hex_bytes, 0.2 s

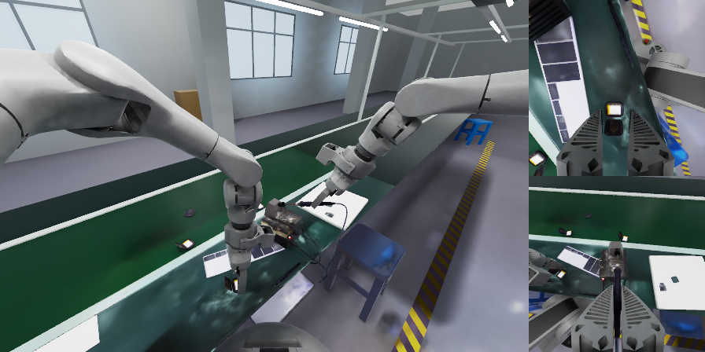R 177 416 532, -32 90 29, 67 0 74, 14. L -84 598 370, -10 99 -4, 31 -1 -95, 63. Base. Camera 634, 0 50 87, 100 0 0

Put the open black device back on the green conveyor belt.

8057FC80D800800800ED38047F9833800800800781800800800
